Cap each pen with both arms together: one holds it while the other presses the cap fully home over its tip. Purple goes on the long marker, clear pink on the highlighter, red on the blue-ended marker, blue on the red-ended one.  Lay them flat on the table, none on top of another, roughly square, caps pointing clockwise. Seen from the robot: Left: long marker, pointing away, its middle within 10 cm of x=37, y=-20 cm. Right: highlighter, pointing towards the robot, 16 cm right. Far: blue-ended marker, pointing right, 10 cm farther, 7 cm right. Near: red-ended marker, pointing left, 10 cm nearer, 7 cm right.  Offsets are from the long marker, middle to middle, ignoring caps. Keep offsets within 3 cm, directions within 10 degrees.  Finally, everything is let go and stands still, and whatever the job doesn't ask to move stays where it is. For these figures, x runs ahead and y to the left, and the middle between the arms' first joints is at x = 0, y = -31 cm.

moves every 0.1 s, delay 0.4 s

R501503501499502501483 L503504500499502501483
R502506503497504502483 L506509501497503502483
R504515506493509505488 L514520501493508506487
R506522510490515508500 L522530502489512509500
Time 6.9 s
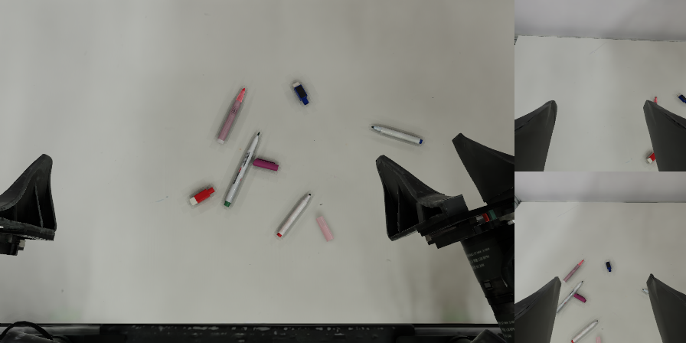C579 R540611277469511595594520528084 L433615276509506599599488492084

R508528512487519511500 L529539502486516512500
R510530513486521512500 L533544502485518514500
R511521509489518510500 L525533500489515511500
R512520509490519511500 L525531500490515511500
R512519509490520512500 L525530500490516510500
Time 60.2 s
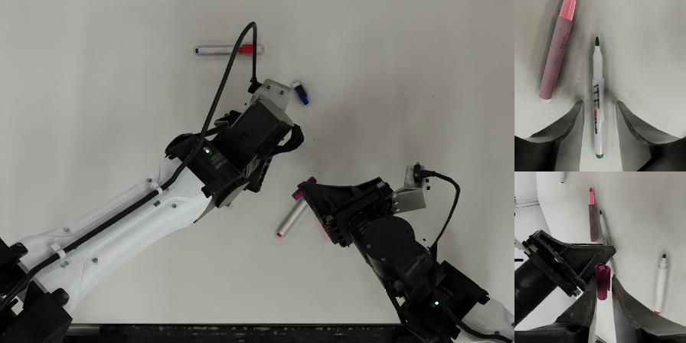C579 R518670277462548579534587464013 L495686288518590539592499460028

hold
L498499500499500501471
L499499500499500501471
L498499500499500501482
L498499500499500501492
L499493500501500500492
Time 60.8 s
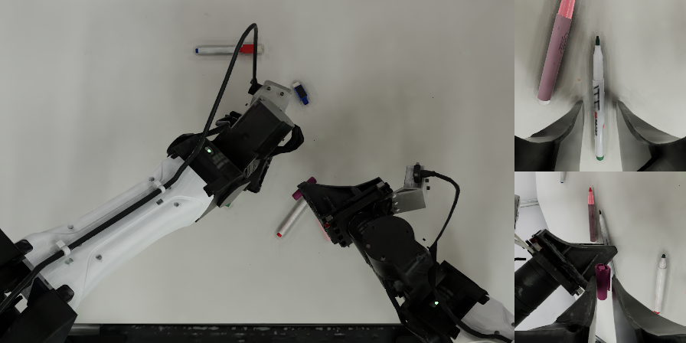C579 R518671277462548579535587464013 L495687288517590539592500460028

L500487501502500499492
L501476503504500496492
L503465504506500494492
L503459504507500493492
L502456503508500492492
L492464492504500491492
L481475480499501490492
L470485468495501490492
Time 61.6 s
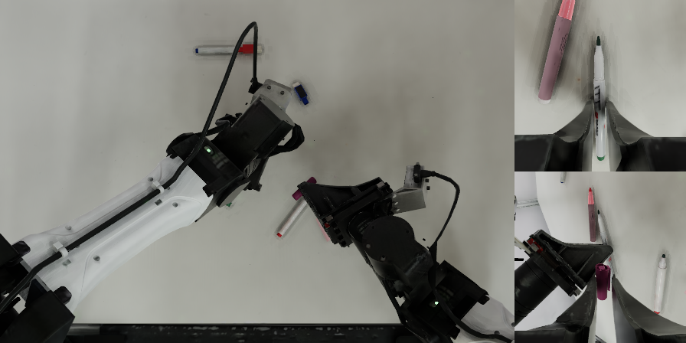C579 R518671277462548579535587464013 L495685289518590540592499460008

L464492462493502490492
L465493464493501489492
L476493475495501490492
R496500500 L478493474495502490492
R492500501500499501490 L476495472494503490492
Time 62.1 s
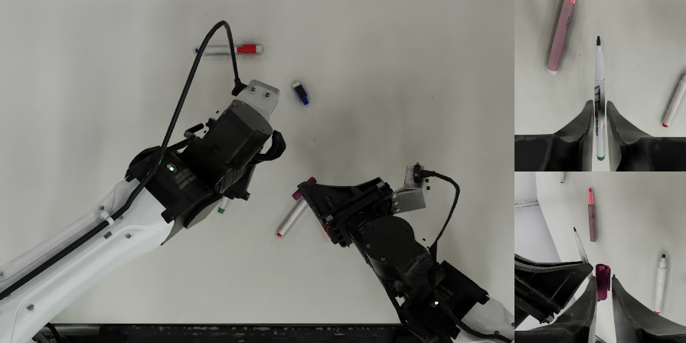C579 R518671277462548579535587464013 L491676283528587541591491459008

R488499501500498501490 L468498463493503489492
R488495503 L475497471495503491492
R477489505502497503490 L476496469494504491492
R466484508504495504490 L475498466493505491492
R455481510504494505490 L467502458490505491492
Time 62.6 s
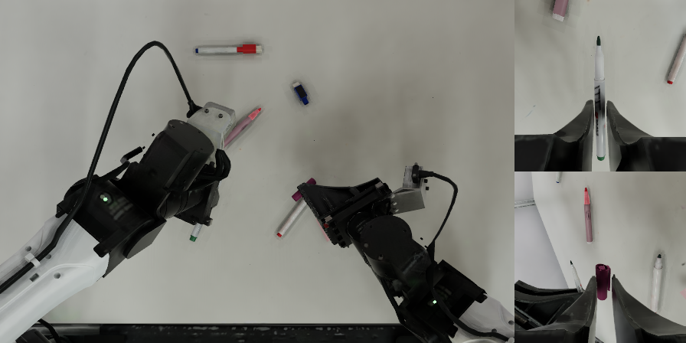C579 R518673276462550578536585462013 L481673273537586534589477460008

R461477512505495507490 L472503463492505494492
R458475513506495507490 L478502465492506494492
R455476513505494507490 L480504465492506494492
R447478511505493507490 L476506463491505494492
R442478511505491507490 L481506471493505495492
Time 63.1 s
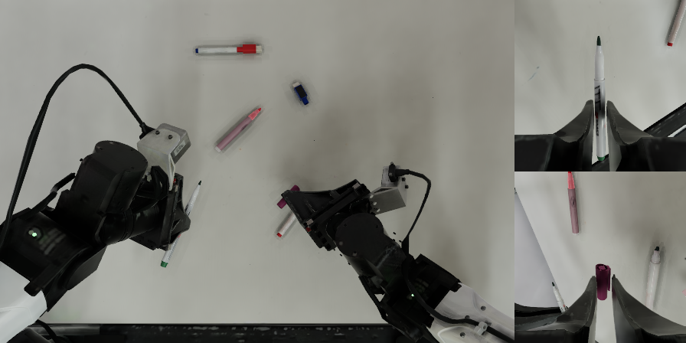C579 R511677275459555573542582462013 L471670264548583530585465462008

R444478510505491507490 L490505480494505496492
R447478510504492506490 L497507486495505497492
R458478508504493506490 L498508489495504498492
R463479506504494505490 L498508491496503499492
R469483505504495504490 L499508493496503499492
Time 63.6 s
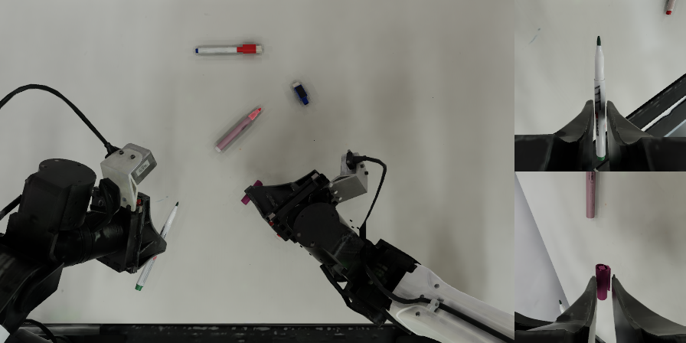C579 R497676277453554570544583466013 L464668257554580525582457462008

R470485505503495504490 L499507494496502499492
R472485504503495504490 L499506495497502499492
R477484504503496504490 L499504496
R480483502503497504490 L499503496
R481483500503498503490 L499503496
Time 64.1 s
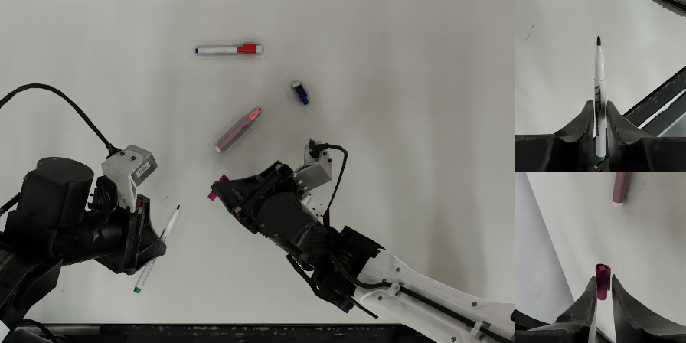C579 R485675278447552567544584469013 L464669256556580522580455461008

R481484498503498503490 L499503496
R483485499503499503490 L499503496
R486487500503500503490 L499503496
R488487502503501503490 L499503496
R490486504503501503490 L499503496
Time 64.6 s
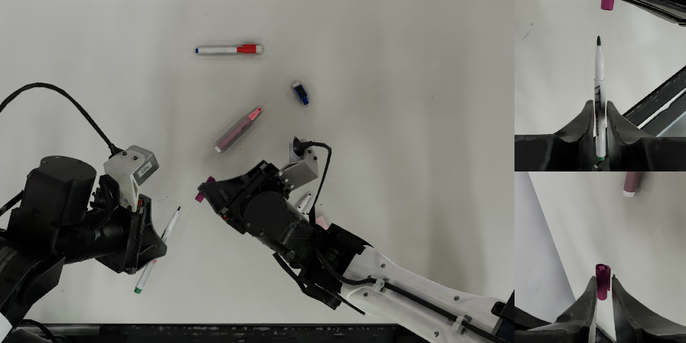C579 R480675277444552565545585471013 L464670255555581521580454462008

R491486505503502503490 L499503497
R491485507503502503490 L499502498
R492485507503502503490
R491485507503502503490
R491485507503502503490
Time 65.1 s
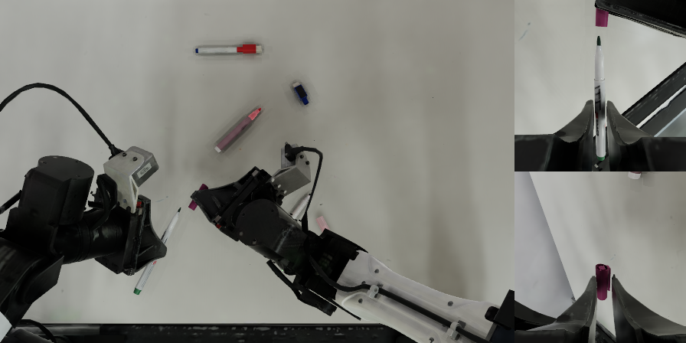C579 R478675275442552563546585472013 L464670255557580519579453461008

R492486506502502503490
R495491504
R499497502
hold
hold
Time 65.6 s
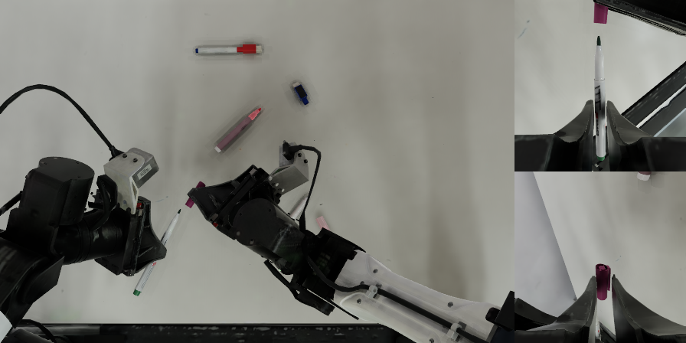C579 R476672276442550565544586473013 L464670255557580519579453461008

hold
hold
hold
R499499498500499501490
R497499496
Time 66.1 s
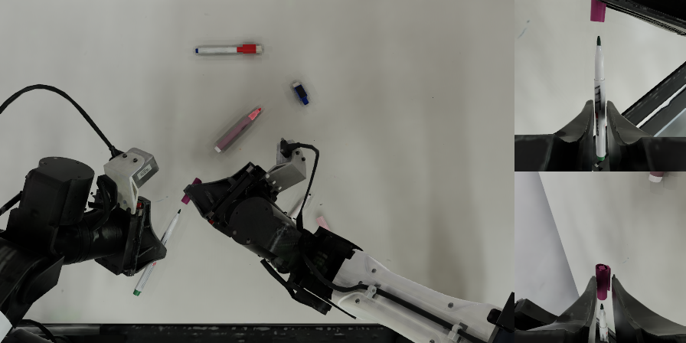C579 R476671276443549566544586474013 L464670255557580519579453461008

R495499492500497501490
R493499489501496501490
R492499487501496501490
R492500486501495500490
R492499486501495501490
R492499486501495501490
R492500485500495501490
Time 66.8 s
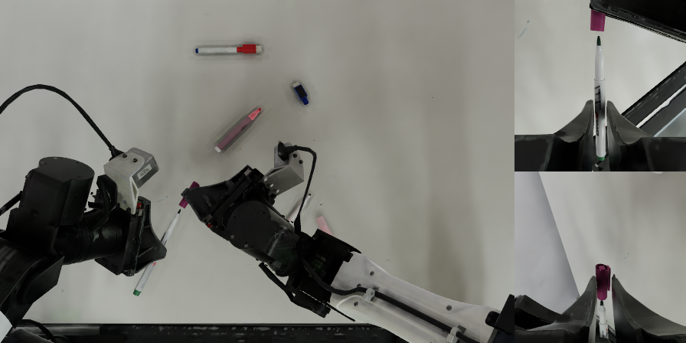C579 R474671275442549564544586474013 L464670255557580519579453461008

R491500484500495501490
R493500486500495500490
R494500489500496500490
R491500483499493501490 L503495509504500499492
R486499473497488502490 L504492517508499498492
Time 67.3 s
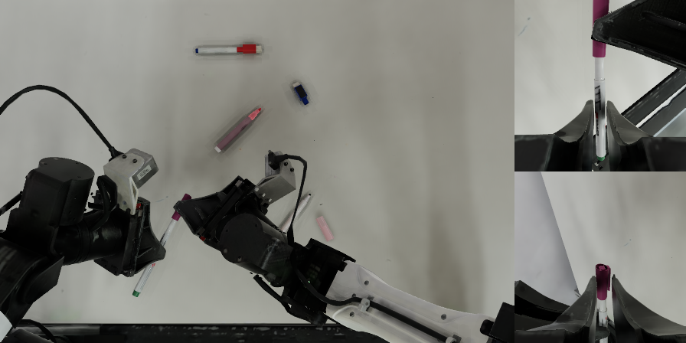C579 R472671270439549562545586476013 L464671254556581518580453461008

R483498464496484503490 L506488524511499497492
R480498459495481504490 L507484529514498496492
R478498454494479504490 L508482534516498496492
R478497454494479505490 L508482534517498496492
R477497450493478505490 L509480538518498496492
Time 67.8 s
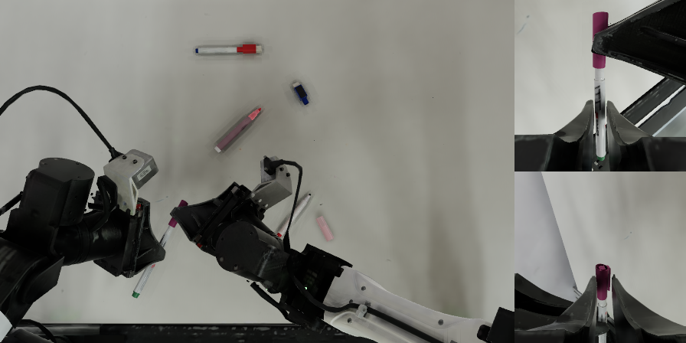C579 R471671268438549561545586477013 L464671254556581518580453462008

R476497447492476505490 L510478541520497495492
R475496444492475506490 L510476543521497495492
R474496442492474506490 L511475545522497495492
R473496440491473506490 L511474547523497494492
R477496444492474505490 L511473548523496494492
R476496442491473506490 L511472550524496494492
R476496442491473506490 L512471551525496494492
R476496442491473506490 L512471551525496494492
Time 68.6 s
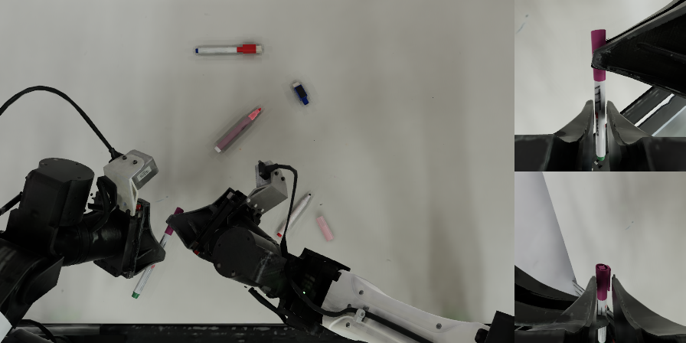C579 R469671265436549559545586477013 L464671254556581518579453462009

R476496442491473506490 L512471551525496494492
R476496442491473506490 L512471551525496494492
R476496442491473506490 L511471551525496494492
R476496442491473506490 L511471551525496494492
R476496442491473506490 L512472551525496494492
R476496442491473506490 L512471551525496494492
R476496442491473506490 L512471551525496494492
R479497449492477505490 L510475544521497495492
R482497456493480504490 L509479538518497496492
R488498471496486503490 L506486526512498497492
R493499485498493501490 L503492513507499498492
R493499484498492501490 L503492513507499498492
R496500491499495501490 L502496508504499499492
R499500498500499500490 L500500501501500500492
R499501497500499500530
R499501497500498500530
R498501496500498500527 L501500502
R499501497 L501500502
R499501497
R499501497
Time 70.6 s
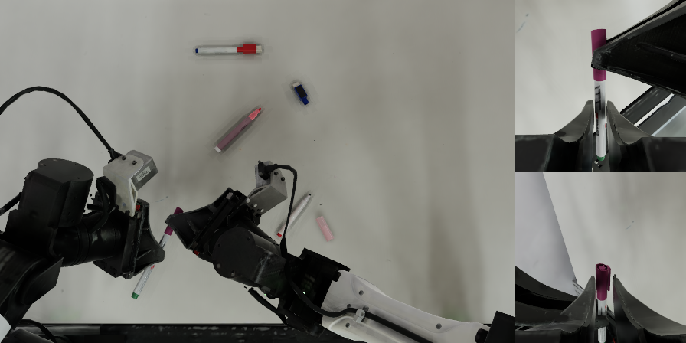C579 R469671265436549559545586477027 L464670254556581518579453462008

R499501497
R499500497
R499500498
R503498495
R507495493
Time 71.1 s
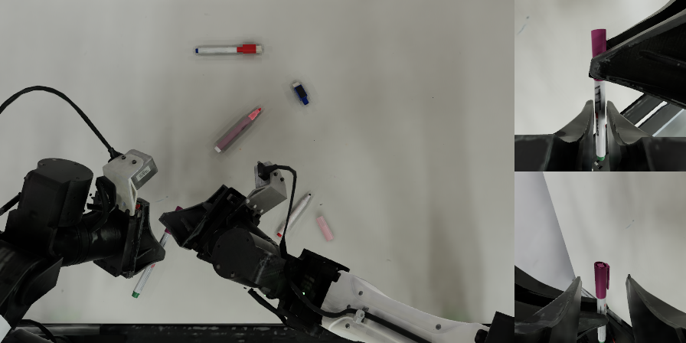C579 R469671265436549559545586477042 L464670254557580518579453461008

R513491489500499500526
R519488485500500500526
R522489491500499498519 L499501508500498502492
R521494498500498495500 L500502515501497503492
R522503511500496490500 L501504530502494506492
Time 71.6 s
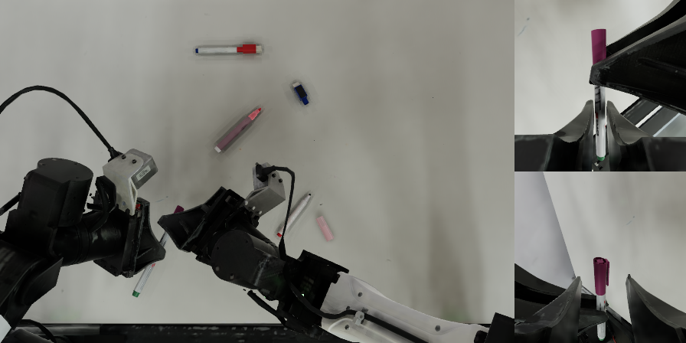C579 R468671264435549558546586478045 L464670254557580519579453461008

R525510518501493486500 L502503543504491508492
R527509524502492485500 L504498552507490508492
R523502526503489485500 L505493560510489508492
R519496524503487486500 L506492562511489508492
R518496524503486485500 L506494562510489509492
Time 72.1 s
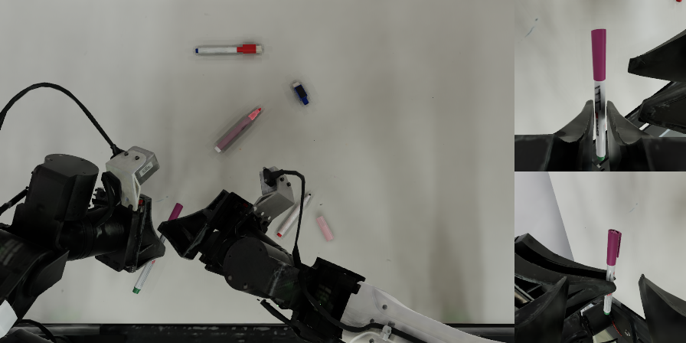C579 R473668262434551555548585479067 L463674256552583518582456464008

R516499516503489488500 L505493549509491507492
R518505514502488486500 L505494548509491507492
R520509514501488485500 L504493550509490507492
R522509521501487483500 L506494558509489508492
R518508518501490486500 L505494549508491506492
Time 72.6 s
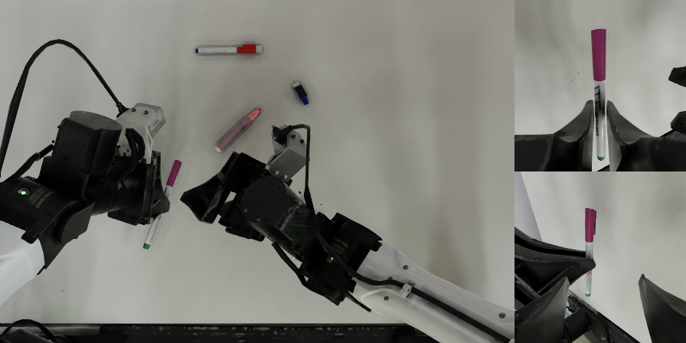C579 R480669273438560551562577486067 L464676274539588528591468472008

R519510517501490485500 L505494548508491507492
R521512515500489484500 L504494548508491508492
R523511521500488483500 L505494556509489509492
R521509518500491487500 L504494546507491507492
R523509518500489485500 L503495545507491508492
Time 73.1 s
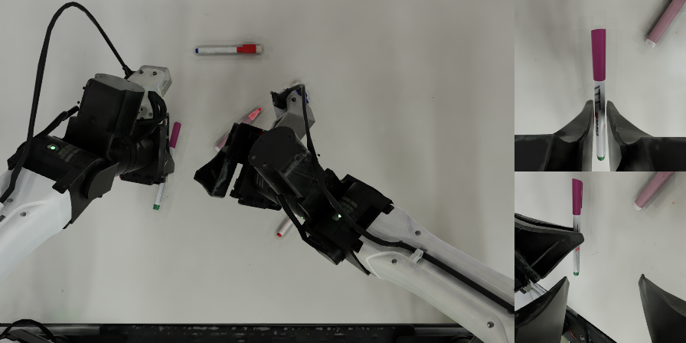C579 R485669281441567546573568495067 L464678288528589536596478480008

R524511517500488484500 L503495547507490508492
R524509521500487483500 L504496550507490509492
R529510527501486481500 L502502540505491509492
R533511529500485478500 L499507528502492508492
R529511520500487482500 L498505517501495506492
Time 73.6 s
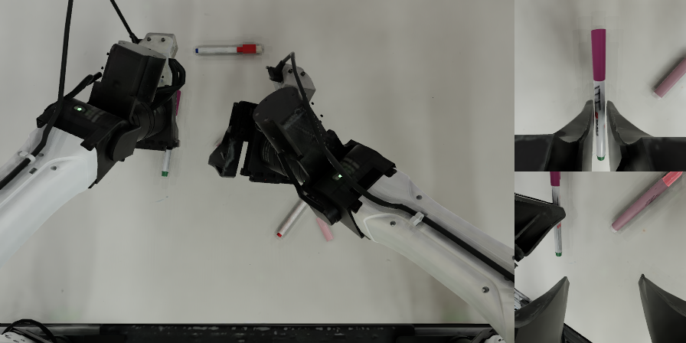C579 R490671289447574541582556504067 L465679303516589543599488488008

R531512521499486480500 L498507511499496505492
R535513521499485479500 L498510506498498505492
R529509519499488482500 L499507505498498504492
R532510522500488481500 L500506504498498503492
R535510519499488480500 L501502504499499503492
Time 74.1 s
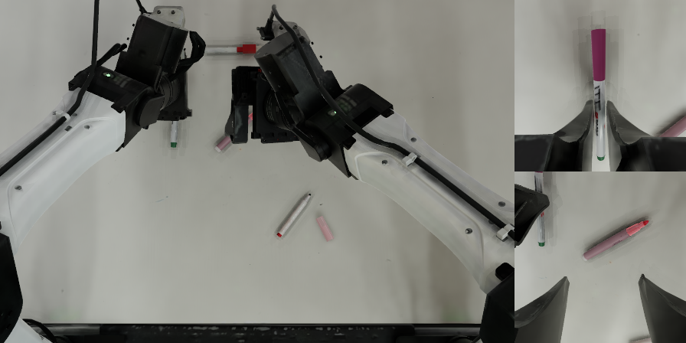C579 R496672301456582537590540518067 L466683314505588546600496496008

R531509520499488481500 L501500505
R531509519499490482500 L500500504
R531509513498491483500 L500500504
R528507510498492485500 L500500504
R525506509499494487500 L500500504
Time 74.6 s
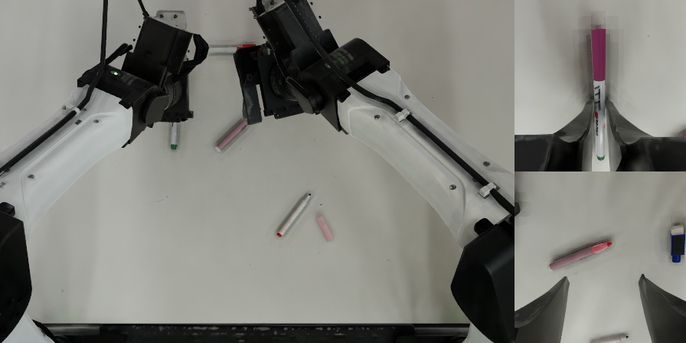C579 R502674311466588533592524532067 L465687314503590544600498497008

R524505508499495489500 L500500504
R522505506498496490500 L500500502
R520504506498497491500
R519504507498497491500
R519504506498498491500
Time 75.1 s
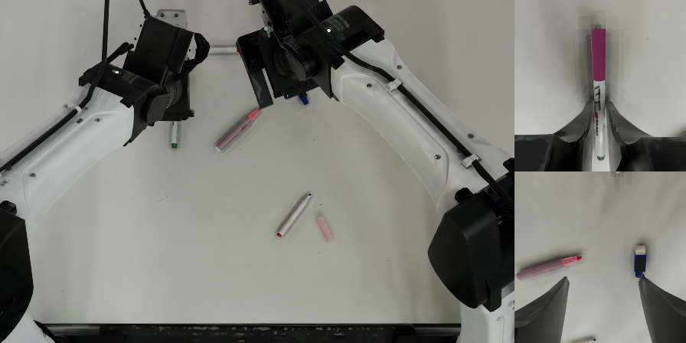C579 R508676317475591531590511542067 L465687315503590544600499497008

R519504505498498492500
R518504502498499493500
R516504499498500495500
R514503499498500496500
R513502499498501496500
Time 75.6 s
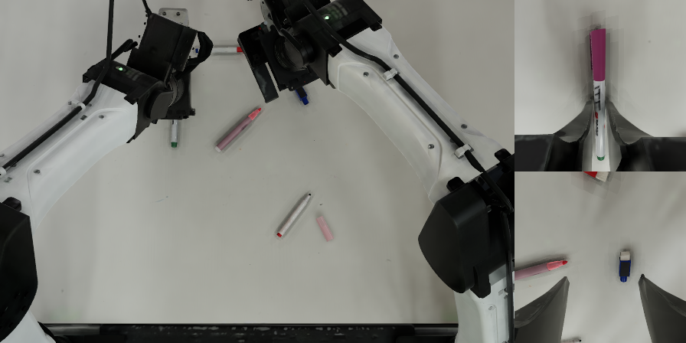C579 R510676321479593531589505546067 L465687315500590544600501497008

R513502499498501496500
R512502499498501497500
R508501500
R504501500
hold
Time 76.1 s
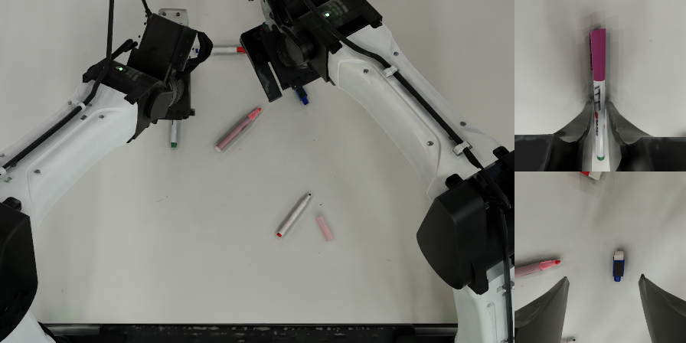C579 R512676321481593530588502547067 L465687315500590544600501497008

R498500500
R497500500
R497500500
R498500500
R498500500
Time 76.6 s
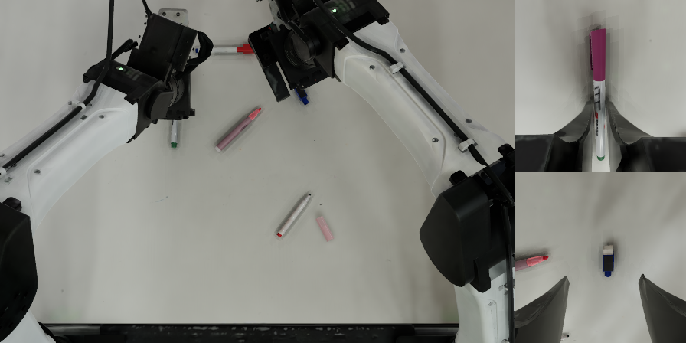C579 R515677321484594529589501546067 L465687315500590544600501497008

R498500500
R498500500
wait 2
R501503503500501500463 L501499501500500499523
R504506506499502499463 L501499501500500499523
R505513505498502499473 L501500501500500500521
R506519501496502498500
R508524497494502497500 L500495501501500499500
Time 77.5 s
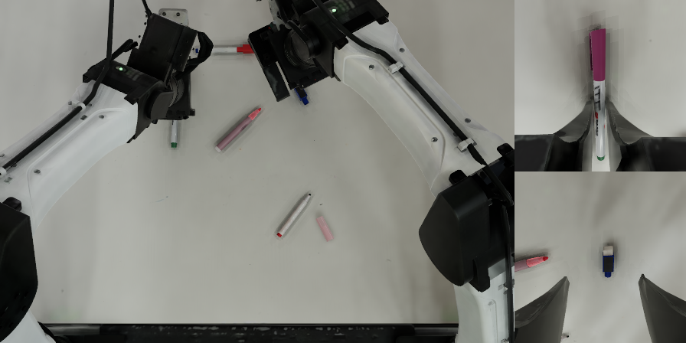C579 R515677321484594529589501546063 L465687315500590544600501497009

R508526497494501497500 L500490501502500499500
R507521497495501497500 L501480503505500498500
R506514498496501498500 L502469505507500496500
R505505500 L502463505509500496500
R505500501 L503457505510500495500
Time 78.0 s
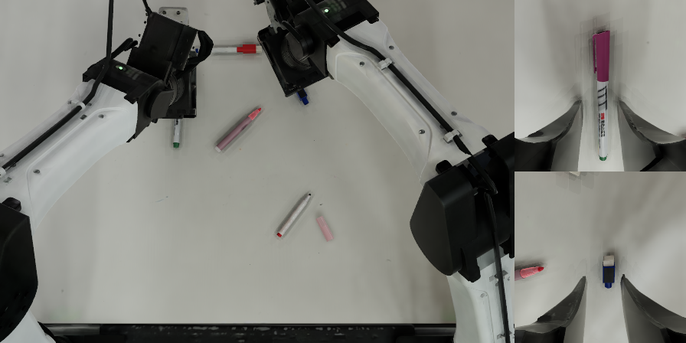C579 R514683321485595526589501546031 L465687315501590544600500497031

R505499500 L509464494508503496536
R505500500 L514475483506507497536
R506500500 L520485469503511499526
R506500499 L522493458501513500500
R505500499 L521497455500514500500
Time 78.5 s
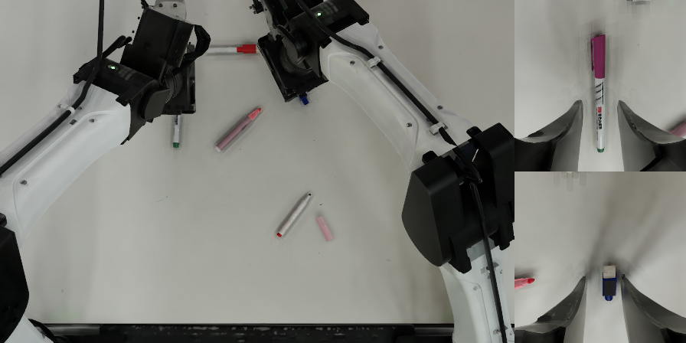C579 R515687321487597523589501546031 L466681316503587549600498497035

R504500499 L520496456501515500500
R501500498 L520495458501515500500
L520495459502515500500
L521496459502516500500
L520498457502516500500
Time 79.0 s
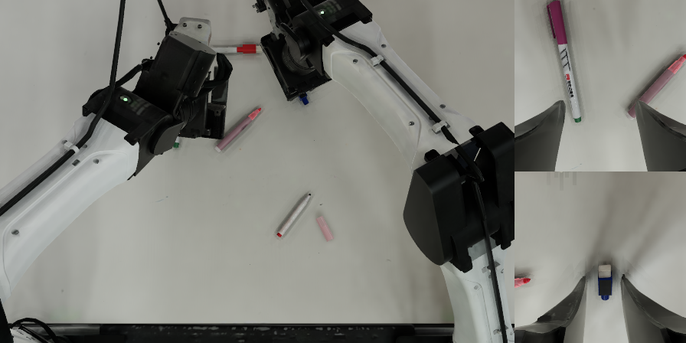C579 R516687321488597522589501545031 L475676305511587549599496485067

L519498459501516500500
L512498471502511500500
L510498475502510500500
L506499477501509500500
L506500476501509501500
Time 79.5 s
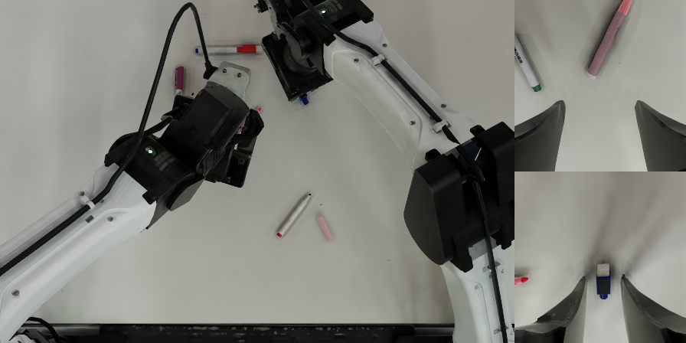C579 R516687321488597522589501545031 L485676289519587546594497467067

L506499477501508500500
L503499480501507501500
L500500483501506501500
L496500488501504501500
L495501488501504501500
